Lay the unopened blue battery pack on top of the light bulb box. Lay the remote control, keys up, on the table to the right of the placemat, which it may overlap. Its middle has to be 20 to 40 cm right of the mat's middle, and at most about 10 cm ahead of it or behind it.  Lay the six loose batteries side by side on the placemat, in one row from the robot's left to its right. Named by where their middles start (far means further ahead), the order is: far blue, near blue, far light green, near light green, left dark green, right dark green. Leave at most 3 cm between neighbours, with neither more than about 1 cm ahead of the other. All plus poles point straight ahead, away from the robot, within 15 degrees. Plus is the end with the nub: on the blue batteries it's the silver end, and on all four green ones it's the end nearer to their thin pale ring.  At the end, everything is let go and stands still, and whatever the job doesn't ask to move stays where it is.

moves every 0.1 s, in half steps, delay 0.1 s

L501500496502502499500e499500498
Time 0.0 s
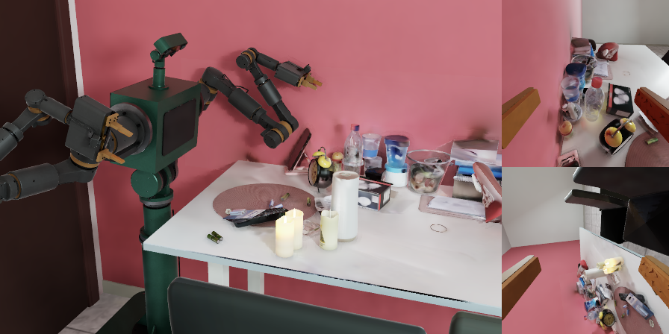C520 R424611594587537467465593512072e326630566 L563612783588537469468498405072e533653788

L501500485508506499500e498500494
L503502471516510498500e497500492
L504504456525516498500e495500487
L502508444532520499500e491500482
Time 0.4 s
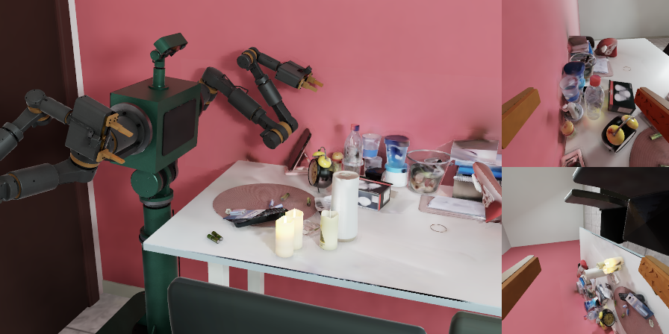C520 R424611594587537467465593512072e326630566 L564613777586540468461509408072e533653786

L501512432536526500500e490500478
L500516422542532498500e489502476
L497522412548536498500e486502473
L491530401552540497500e486502471
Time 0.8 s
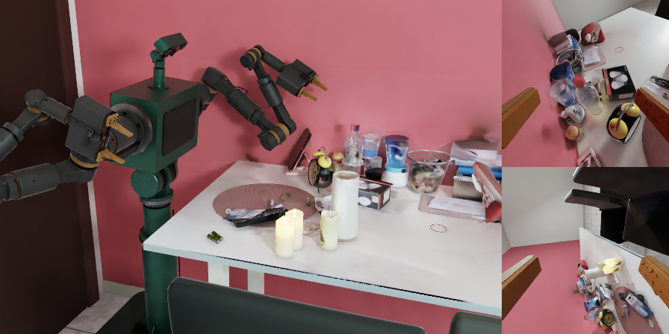C520 R424611594587537467465593512072e326630566 L563618758577553463439542433072e530654781

L486536395552546497500e483502470
L480544390554552498500e480502467
L471550389555554500500e478500463
L463556388555558500500e478498463
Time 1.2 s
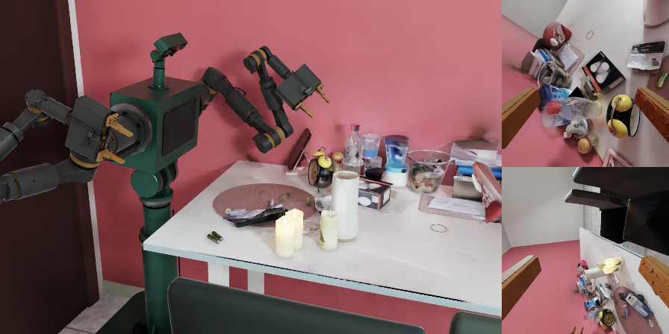C520 R424611594587537467465593512072e326630566 L560627737564567461424560477072e526655775

L454562389554562498500e477500464
L447568393552566498500e474500463
L439572399549568502500e472498463
L431574406546568505500e472496463
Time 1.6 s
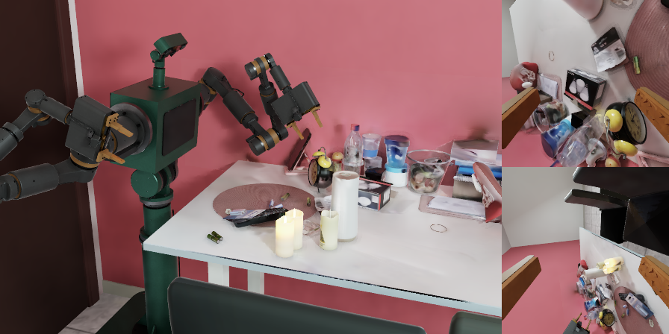C520 R424611594587537467465593512072e326630566 L546644711542584466432554549072e520655766

L425576414544570506500e472496463
L422576424541570507500e471496466
L417576434537568508500e471496466
L414572443534566511500e472494468
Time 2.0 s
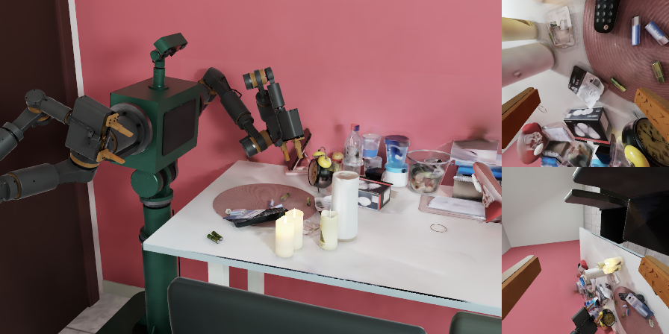C520 R424611594587537467465593512072e326630566 L531659696524594475464532587072e515654759

L415568452532564512500e472492468
L416564460528560513500e470492470
L417560468522556515500e472494474
L422552477519552517500e474494475
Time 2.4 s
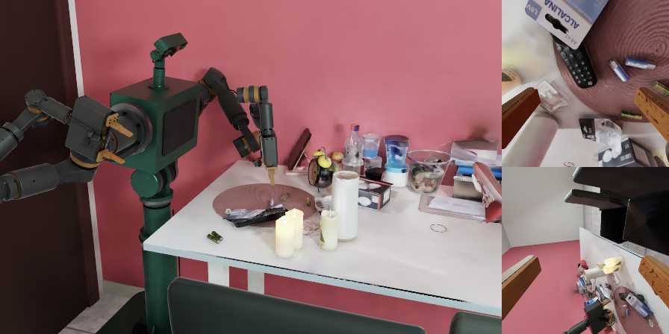C520 R424611594587537467465593512072e326630566 L513674687505599490507509599072e509653753

L426546484519548517500e475492477
L431540486516542516500e477492478
L439534490512536515500e479494482
L449528493509532514500e482496485
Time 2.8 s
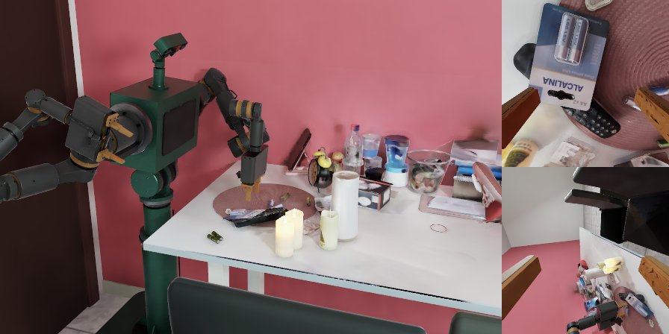C520 R424611594587537467465593512072e326630566 L498684685492600504539500592072e504651749

L456522496507526513500e485494488
L465514497506520511500e488496491
L476510498503514508500e491496493
L484504497499508504500e497498497
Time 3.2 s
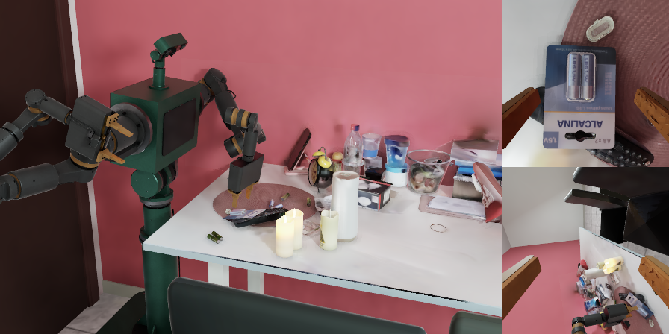C520 R424611594587537467465593512072e326630566 L491688684486598510553499585072e501651747

L493500498e497498499
L497498497
hold
hold
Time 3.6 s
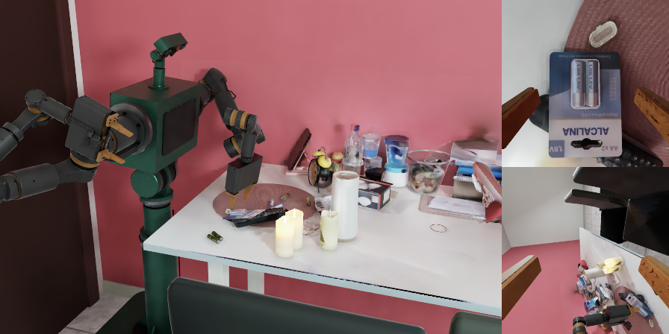C520 R424611594587537467465593512072e326630566 L490688684485598511555499584072e501651747

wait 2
L497506499501500502484
L498516501501500502484
L498520501498500501492
L496520499e481530500
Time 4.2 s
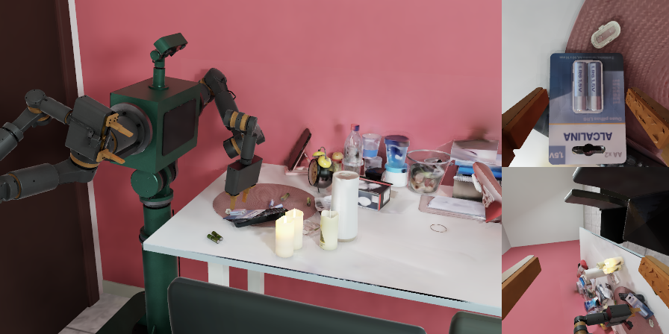C520 R424611594587537467465593512072e326630566 L490691684484598510555500584058e500653747

L498520501499500503500e476530498
L493520498
L497516499
L500512500
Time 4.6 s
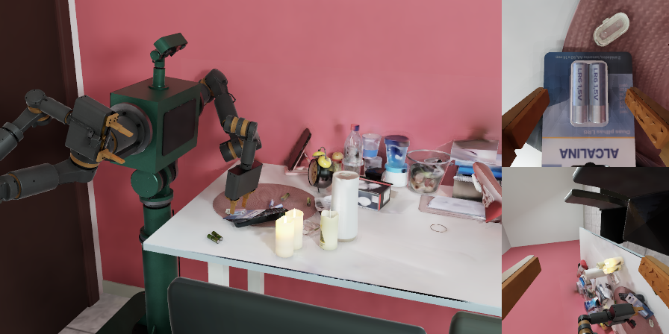C520 R424611594587537467465593512072e326630566 L489695684483598509555502584058e497657747

L500510500e484516497
L500508500e480516497
L494502500499500503469
L498500501501500502469
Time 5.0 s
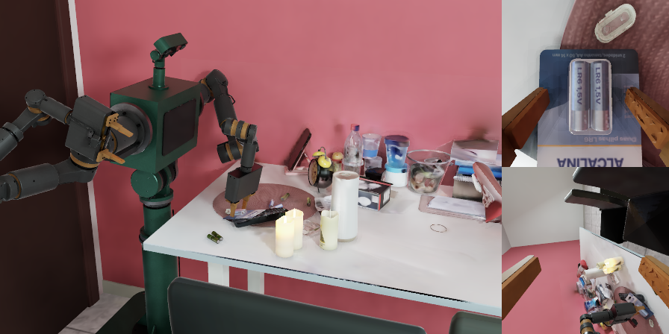C520 R424611594587537467465593512072e326630566 L489697684483598509555502584048e495659747

L500500500500500500478
L499500498500500500490
L500500500500500500494
L500498500500500500494
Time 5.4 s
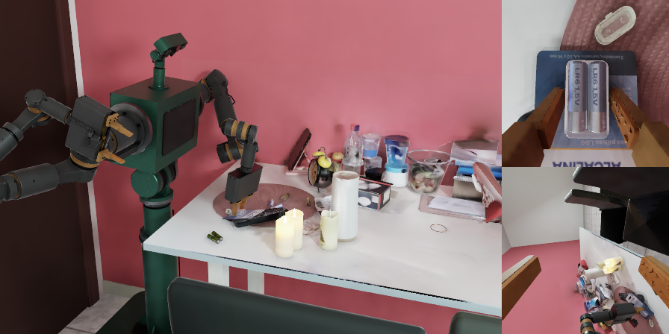C520 R424611594587537467465593512072e326630566 L489697684483598509555502584033e495659747

L500500500500500500494
L500482500500500500504
L500464500
L523444505492486494500
L546430511484472491500
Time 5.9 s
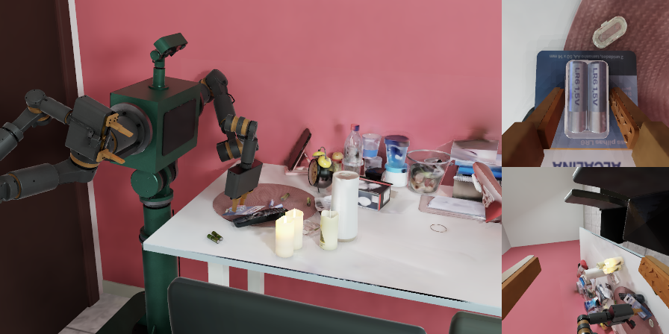C520 R424611594587537467465593512072e326630566 L491689685484598506551503586033e495658746

L531460508496436495500
L507492502510404499500
L497502499513400502500
L495500498513400502500
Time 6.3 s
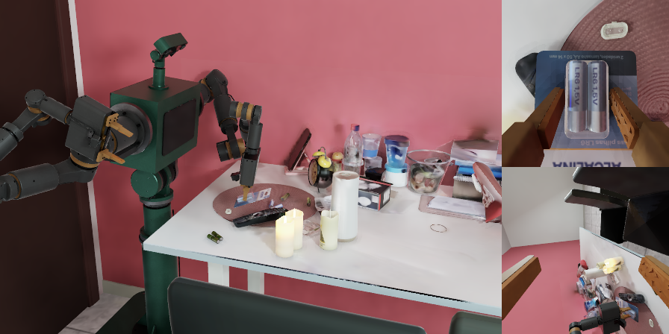C520 R424611594587537467465593512072e326630566 L496684686487599500479497598033e493659746

L496500499509446501500
L496500499501492502500
hold
hold
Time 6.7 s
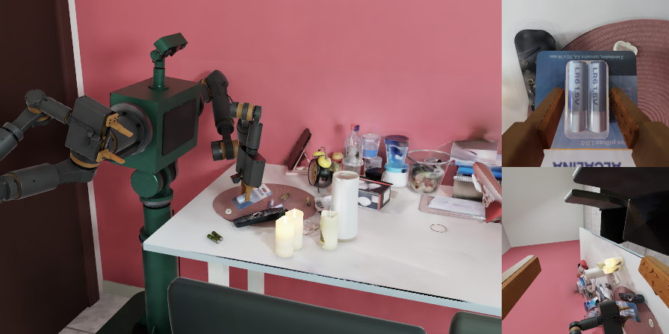C520 R424611594587537467465593512072e326630566 L495684686486599500465495594033e490660745

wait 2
L508500497499494498500e503500501
L532502493497478499500e510500505
L567506491496458499500e519500510
L601506492493438498500e529500515
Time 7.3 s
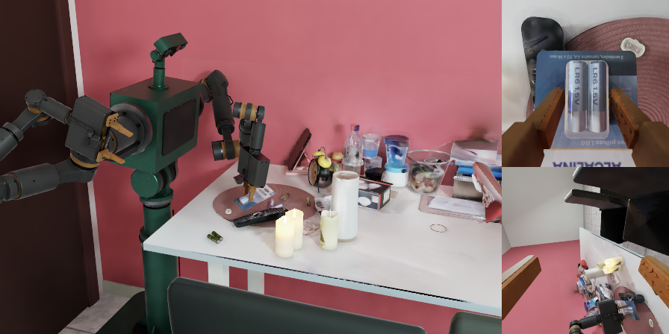C520 R424611594587537467465593512072e326630566 L506685684487599494443497582033e493660747

L628504497490422497500e537498521
L655502507488412496500e543496525
L675498521486404496500e544494529
L690492539484398497500e547490530
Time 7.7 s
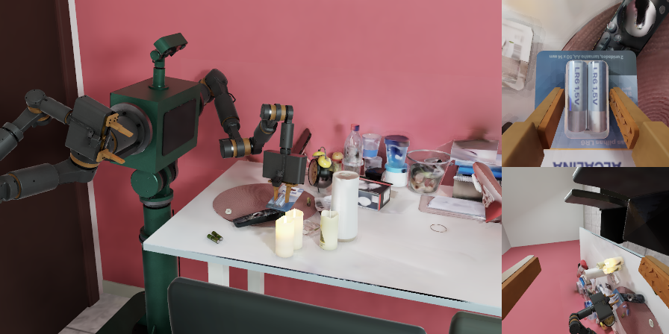C520 R424611594587537467465593512072e326630566 L541686686500598479403505525033e502659752

L694484557482398496500e547486530
L691478572482402496500e545484531
L679476585480408497500e542482530
L660474594479414495500e536484530
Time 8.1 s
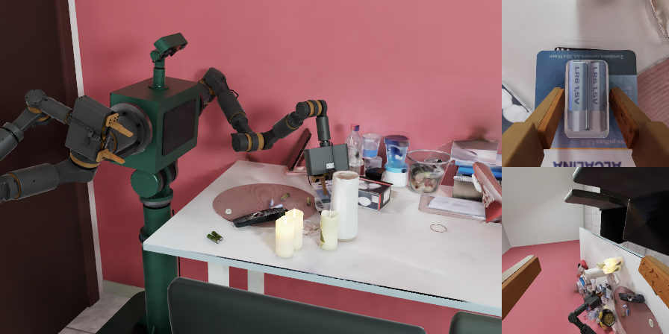C520 R424611594587537467465593512072e326630566 L577682700520594473409507458033e510657757

L636476592482426496500e532484525
L607478581482442498500e526484520
L578480564487458498500e518488515
L543490538493476498500e512492509
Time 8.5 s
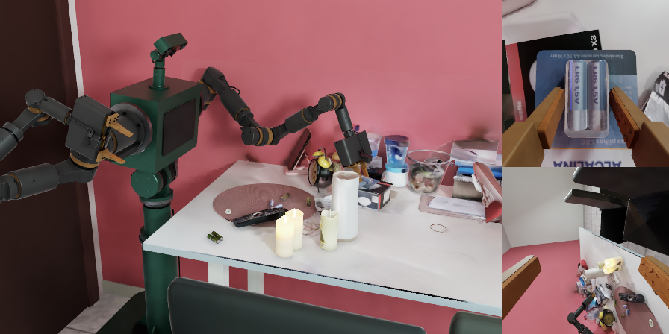C520 R424611594587537467465593512072e326630566 L602678718535590474440501420033e515654762

L515496514497490499500e503500503
hold
hold
hold
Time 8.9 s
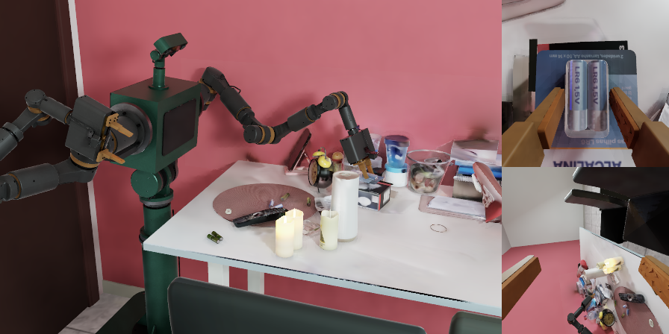C520 R424611594587537467465593512072e326630566 L604677719536590474442500419033e516654763

hold
L500508500
L500516500
L498518501
L499520503
L500522500
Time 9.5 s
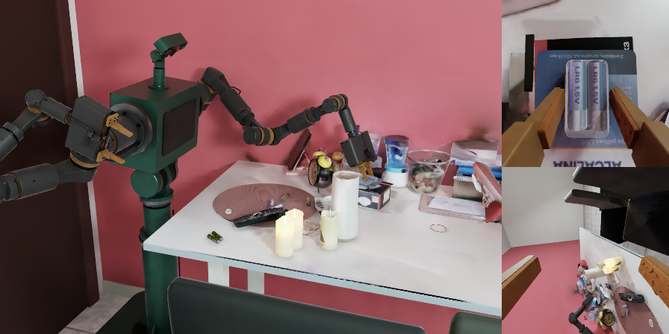C520 R424611594587537467465593512072e326630566 L604681720536590474442500418033e515655763

L500522500
L498516501e505516513
L500512500e507514514
L501512502
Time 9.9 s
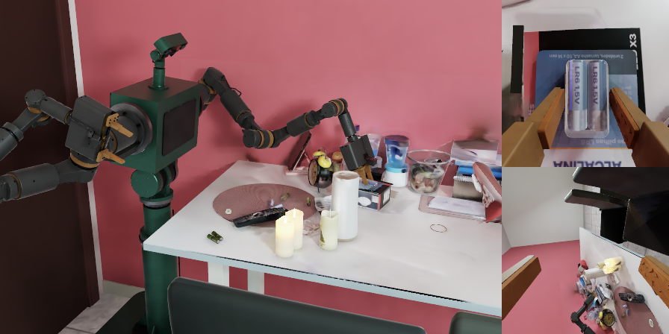C520 R424611594587537467465593512072e326630566 L604684720537590475442500418033e515658764

L501508502
L500504500500502500516
L500500500500502500516
L500500500500500500509
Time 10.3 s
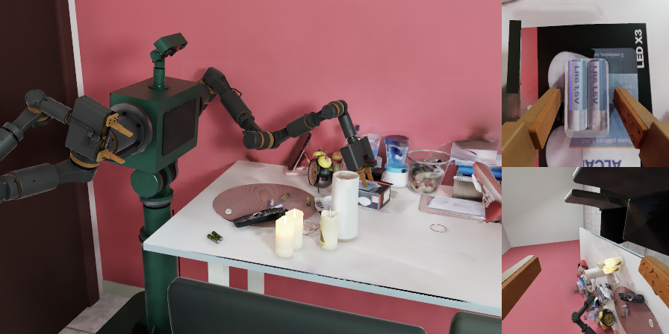C520 R424611594587537467465593512072e326630566 L604685720537589474442500419048e516659765

hold
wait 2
L500482500
L500464500
L475442500507514495484
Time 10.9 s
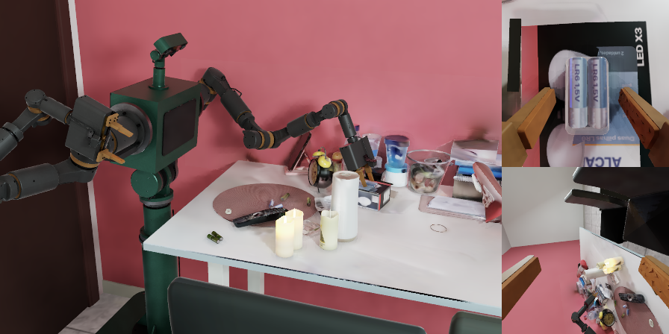C520 R424611594587537467465593512072e326630566 L603680720536590475440502420044e516657764

L452426502512528492484
L447424500511532490492
L446426502511532490500
L470458500506516494500
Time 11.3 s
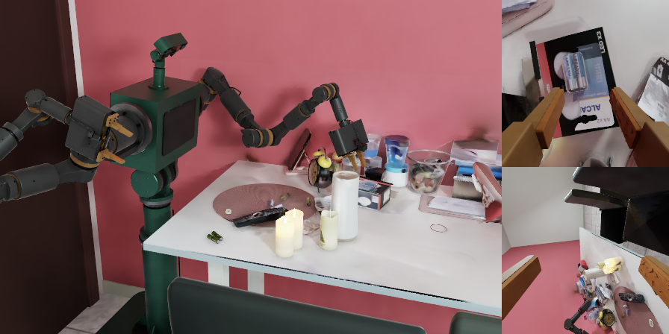C520 R424611594587537467465593512072e326630566 L592666721536590475425512435034e515655763

L495490498e506500506
Le507502508
hold
hold
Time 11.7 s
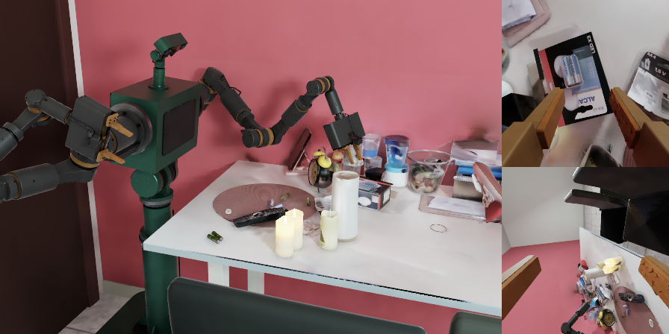C520 R424611594587537467465593512072e326629567 L592664720537589474424513436033e516655763

hold
Re498498501
R499500498505502502500e490488508
R497500497511506507500e480472516
R496498495514508510500e473458525
R498496494517510513500e469444532
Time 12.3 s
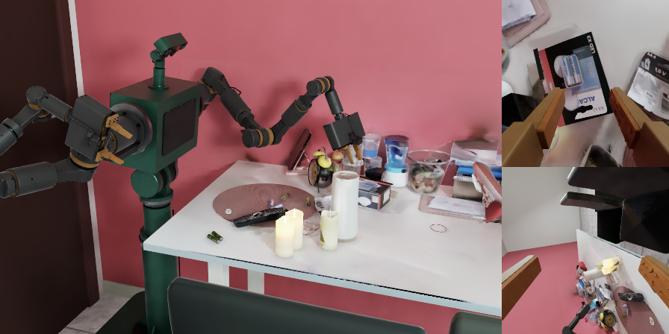C520 R423611593584543467461590520072e323624570 L592664720537589474424513436033e516655763

R498494494522514515500e469428539
R502492495523516517500e471414544
R509488495523518517500e478400550
R513486495526522519500e490386555
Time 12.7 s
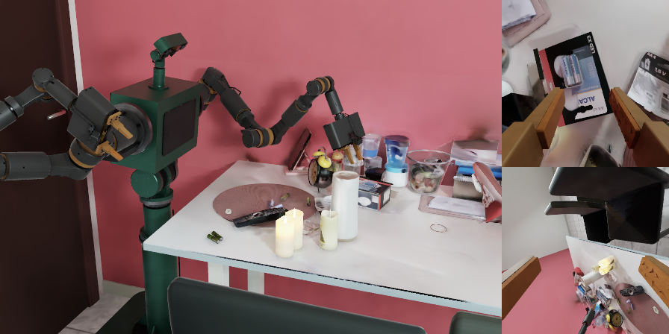C520 R424609592572561467454578543072e318602581 L592664720537589474424513436033e516655763

R522482496526524519500e505372557
R536480500524524519500e524362562
R548480504522524520500e548354564
R563484505520526521500e573352563
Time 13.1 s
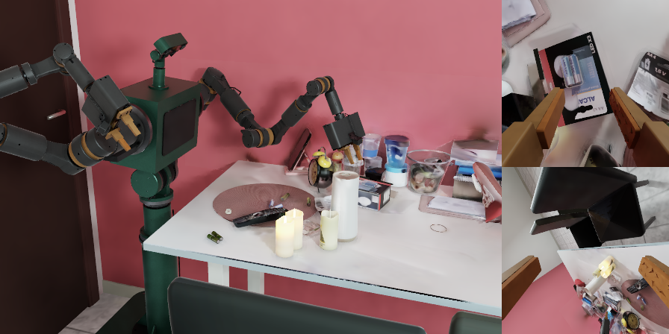C520 R431605592558575468454563563072e323578592 L592664720537589474424513436033e516655763

R580490510516526522500e600354562
R593500518514522521500e624364562
R607514528513520519500e645380561
R618528535511520519500e666398560
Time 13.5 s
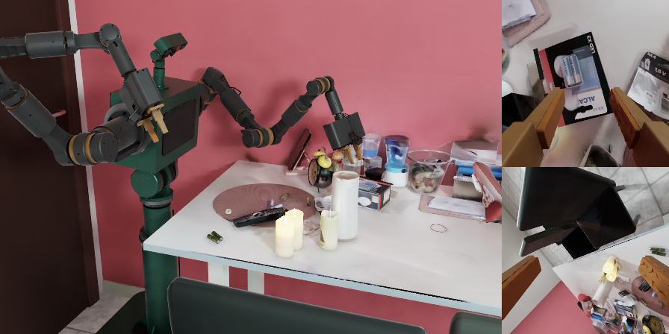C520 R454605598539587469460546579072e353547607 L592664720537589474424513436033e516655763

R628546544509518520500e682420559
R633566557509514518500e688444559
R630586568510510516500e690470558
R624602581510508516500e688494557
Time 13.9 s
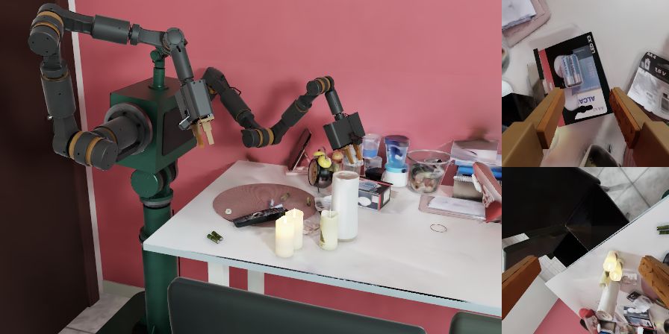C520 R480617609526592472463536586072e387537618 L592664720537589474424513436033e516655763

R614618593510506516500e684516558
R599630605512502515500e671536558
R581636614514500516500e656552557
R564640620514500514500e641564556
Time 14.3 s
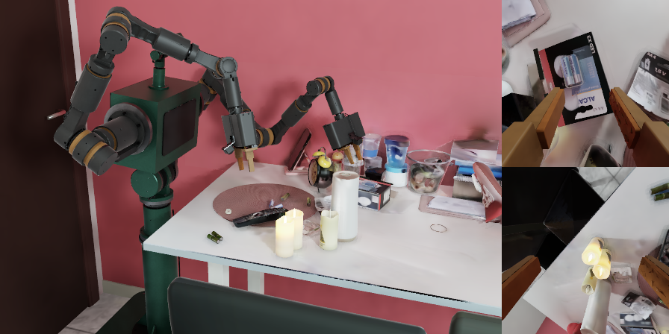C520 R504648634514597482463522590072e426544631 L592664720537589474424513436033e516655763

R545636622514500514500e621570555
R526626622515500514500e601572551
R515614615515500512500e582570547
R503600605512500511500e567564544
